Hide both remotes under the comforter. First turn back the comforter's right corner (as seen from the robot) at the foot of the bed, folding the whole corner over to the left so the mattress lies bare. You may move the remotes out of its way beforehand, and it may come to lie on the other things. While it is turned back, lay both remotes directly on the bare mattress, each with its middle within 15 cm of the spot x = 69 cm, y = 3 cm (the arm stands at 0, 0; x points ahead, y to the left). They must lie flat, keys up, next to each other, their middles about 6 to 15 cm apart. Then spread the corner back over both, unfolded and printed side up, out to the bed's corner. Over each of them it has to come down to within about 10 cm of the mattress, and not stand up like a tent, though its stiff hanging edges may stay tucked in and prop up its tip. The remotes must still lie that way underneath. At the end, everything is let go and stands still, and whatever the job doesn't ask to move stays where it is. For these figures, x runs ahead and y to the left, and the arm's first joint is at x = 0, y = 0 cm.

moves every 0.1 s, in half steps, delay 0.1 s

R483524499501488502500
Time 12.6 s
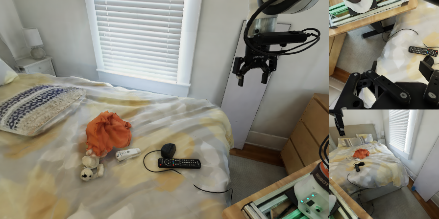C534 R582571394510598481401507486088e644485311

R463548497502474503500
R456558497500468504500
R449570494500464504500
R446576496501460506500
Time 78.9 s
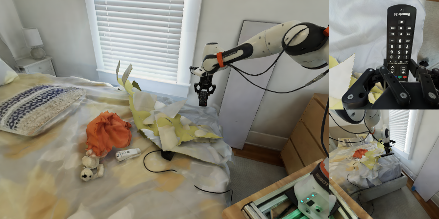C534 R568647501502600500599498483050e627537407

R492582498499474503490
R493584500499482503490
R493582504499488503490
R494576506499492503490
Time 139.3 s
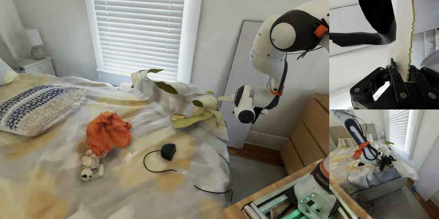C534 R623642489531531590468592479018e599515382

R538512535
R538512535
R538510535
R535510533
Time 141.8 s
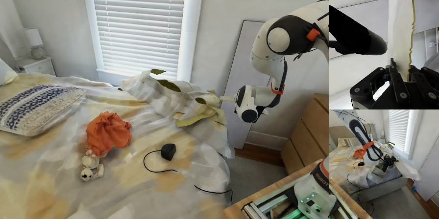C534 R627644493529532590465591479018e600518385

R565524558
R570522563501502494490
R573522560503504493490
R572518552502504492490
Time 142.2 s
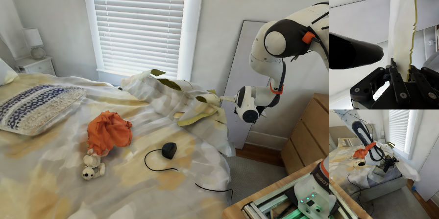C534 R628646496527532591464591478018e600520387

R571518545502506492490
R571520543500506493490
R573520542500506493490
R576522542500506493490
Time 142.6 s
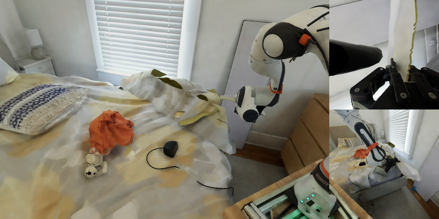C534 R629647498526532591464591479018e601522389

R578524541499506491490
R575522538499506491490
R575522533499506491490
R573520530499506491490
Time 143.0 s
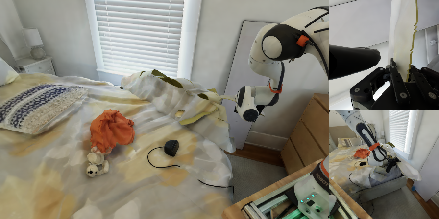C534 R630648501526532591464591479018e601523390

R573520525499506491490
R573518525499506491490
R571518524499508491490
R571518524499508491490
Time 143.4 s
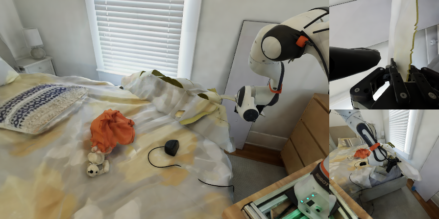C534 R630648501526532591463591479018e601523391

R571518524499508491490
R571518524499508491490
R571518524499508491490
R571518524499508491490
R571518524499508491490
R571518524499508491490
R571518524499508491490
R500500500500500500490
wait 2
R504498502
R504498502
R498512497498500504490
R494526490495500508490
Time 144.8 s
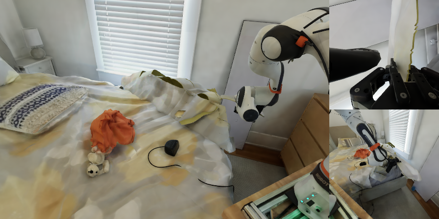C534 R630648501525532591463590479018e601523391

R489540486493500511490
R487550482491500513490
R485558483491500513490
R484560482490500514490
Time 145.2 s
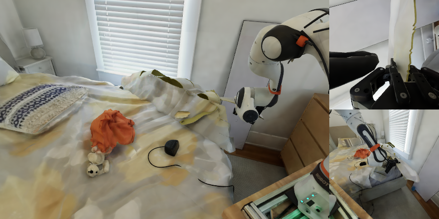C534 R628652499524535590459588477018e602524391

R487560482490500514490
R488554484491500513490
R493548488493500511490
R497538492495500508490
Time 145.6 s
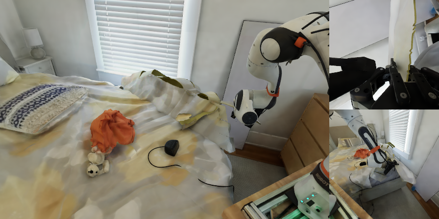C534 R626659496522540589453584474018e602526393

R499536491494500506490
R498538489493500504490
R497540488493500504490
R496544486493500504490
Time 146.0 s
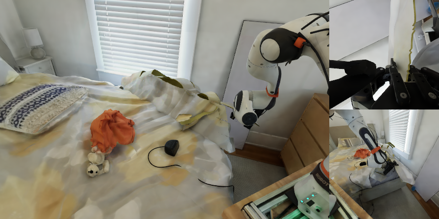C534 R625660496521541588450582474018e602527393

R496548486492500505490
R497546483490498504490
R498542485491498501490e494522509
R499538487493498500490e493520507
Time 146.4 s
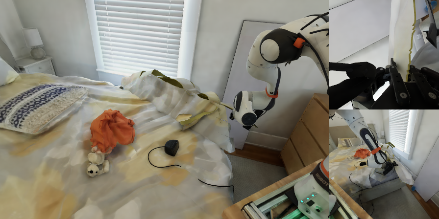C534 R624662496521543588447581473018e603527394

R500536486494498499490
R501534487493498497490
R501534487493496497490
R501532487493496497490
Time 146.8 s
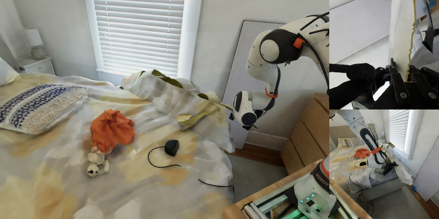C534 R624663496521543588447580473018e603527394

R501532487493496497490
R501532487493498497490
R501532487493498497490
R501532487493498497490
R501530487495498496490
R503530489495498496490
R503530489495498496490
R503530489495498496490
R503530489495498496490
R503530489495498496490
R503530489495498496490
R503530489495498496490
R503528489495498496490
R503528489495498496490
R503528489495498496490
R504514495498498497525
R504498502502500499525
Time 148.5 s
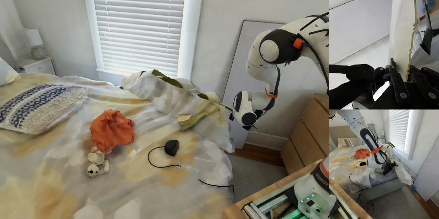C534 R624663495520544588446580473019e603528394

R505486478502500499525
R499472453502500499516
R485458434503498501506
R475442422504496502500
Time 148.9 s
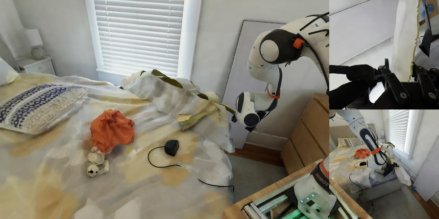C534 R629664492523545586447580472044e603526394

R491412421506494501500
R513390423508494502500
R540368432508494502500
R558356438507494503500
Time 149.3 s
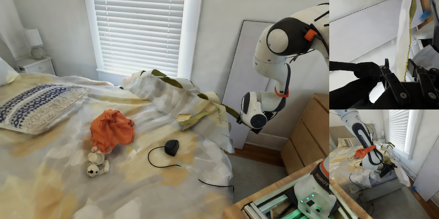C534 R633657481524546586447580472044e604518388

R536384456507494503500
R505416473508492505500
R474450488507490503500
R462470500506490501500
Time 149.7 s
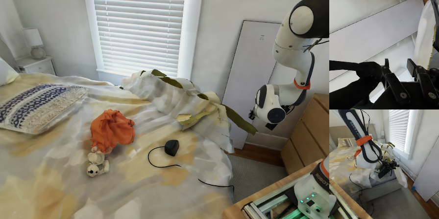C534 R643644474525545586446580473044e612506381

R462478507506490501500
R463478509506490499500
R468480508506490499500
R477484505504494500500
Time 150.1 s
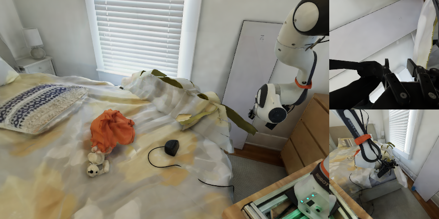C534 R641642474523545587446580473044e612504380

R489490502
R498494501
hold
R504500500
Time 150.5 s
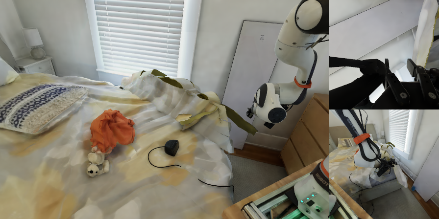C534 R638641474521543588446580473044e612503378

R504502500
R506502501
R504502502
R504502502
R504502502
R504502502
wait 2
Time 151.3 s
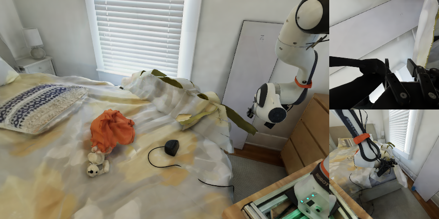C534 R639640474521543588447580473044e613503378

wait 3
R498504501497498499500e501502502
R496510498492496495500e505500504
R494520494486494492500e510500505
R491530489475492487500e519500507
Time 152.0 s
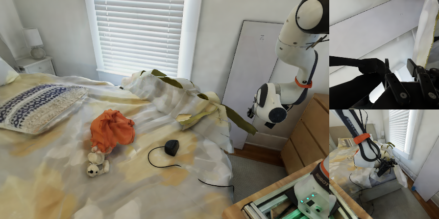C534 R639641474521544588448581472044e613503379

R485536483469488484500e525498510
R479538482462482481500e534496509
R475536475457476477500e541492510
R471532473453470478500e547490508
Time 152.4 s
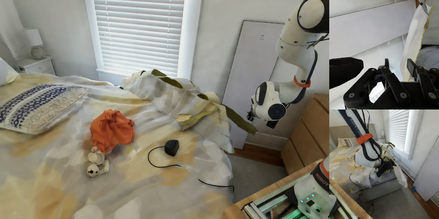C534 R637647471519555581458580456044e616503380

R469524470452466476500e551490506
R465516467450460477500e553488505
R463506464451454479500e552488503
R462498462452450480500e550490501
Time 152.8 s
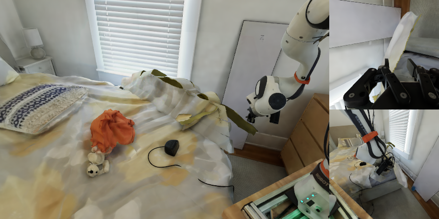C534 R632651467514571569479570432044e623502381

R462488462456446483500e549490500
R462480462460446485500e547490499
R465474463462446488500e543492497
R469470465467446492500e538492497
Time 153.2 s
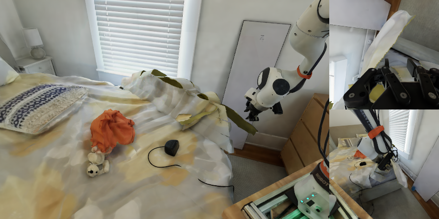C534 R628649461505584554507554416044e630500381

R473466468471450495500e536494497
R475466471476454496500e528496496
R477470474479462497500e524496497
R479476478485470498500e517498497
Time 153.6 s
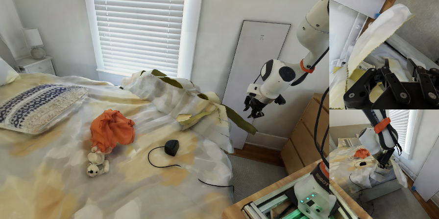C534 R625644457497591542532541415044e636499381

R482484483488480500500e511500498
R482492486492492503500e507500500
R482498490493498504500
R481498493494502506500
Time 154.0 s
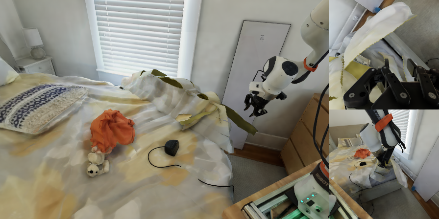C534 R625642456494592538544537418044e638499380

R483500492496504505500
R484500493496504505500
R487500494496504505500
R491500496
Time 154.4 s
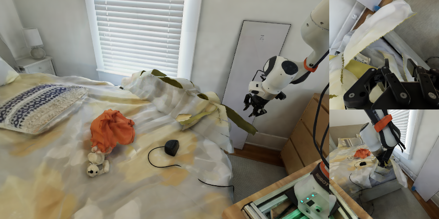C534 R624642455493593537543536417044e638499380

R494502499
hold
hold
hold
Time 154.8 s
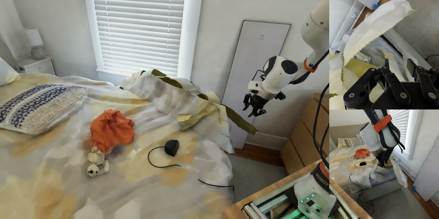C534 R623641455492593536541536416044e638499380

hold
Re501502502
R497502502e501500502
R494502501e500500500
R491502501501502502500e500500500
R490502499e499500498
R485502498501504502500e498498497
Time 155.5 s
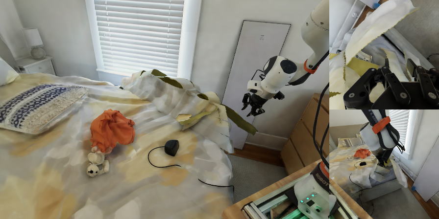C534 R621641456491593536541537416044e638499380

R480500498502504503500e497496495
R477500498504504502500e497496495
R475500497504506502500e496494493
R471496502505508504500e495494492
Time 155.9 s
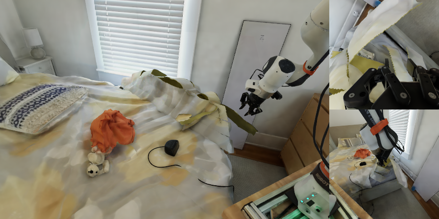C534 R617640456489592537539538416044e638499380

R470496505507508503500e495492489
R470494505507508503500e494490487
R470492505506510501500e495490484
R471492506506512501500e494488483
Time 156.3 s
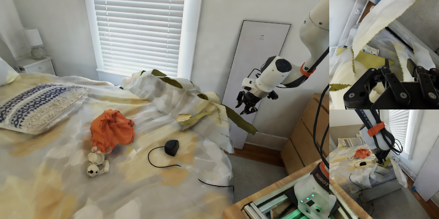C534 R611639458486591538534540415044e637499380

R478490507507512500500e494486480
R485490502508512497500e493484478
R485484507508514497500e492482476
R482480509506516499500e492480472
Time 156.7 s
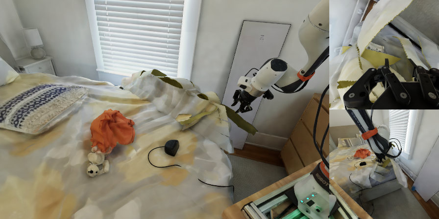C534 R606638461485590540528543414044e637499380

R486480508505516497500e492480472
R495484503504516495500e491480470
R503486501503518493500e491478470
R509486499500518493500e492478468
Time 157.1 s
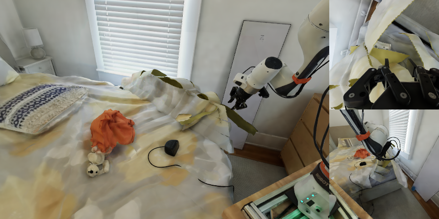C534 R601636465486589543520545413044e637498379

R513486499499520491500e492478468
R519490493496520490500e492478468
R525492487494520490500e490478466
R529496482492520491500e492478468
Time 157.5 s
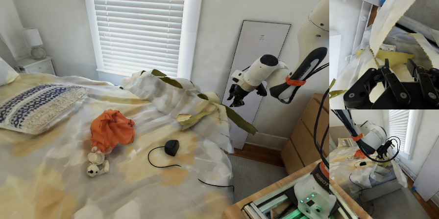C534 R601634469489589544511545412044e636497378

R533498477490518492500e492480468
R536502471489518490500e492480468
R540504466487518491500e492480468
R541506460485520491500e490480466
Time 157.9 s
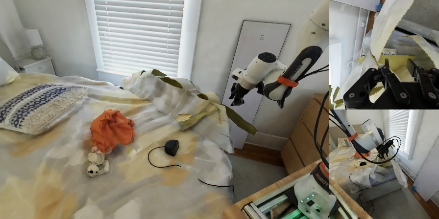C534 R604633471493590542503542409044e635496376

R542508455481520493500e490480466
R543512447480518494500e492480465
R543514440478516495500e492480465
R542516431476516496500e492480465
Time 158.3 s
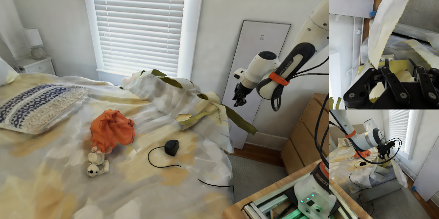C534 R609634470497593537493536407044e635495374

R540518425477514498500e494480464
R537518420477514500500e494480464
R534518415475514501500e494480464
R531520410474512504500e494480464
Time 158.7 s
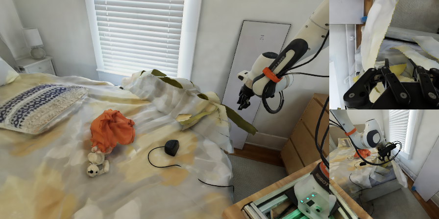C534 R615637464498596529484528405044e634494372

R524518407475512506500e494480464
R519518403475510509500e497482464
R516518401475510509500e497482464
R510516399477510512500e497482464
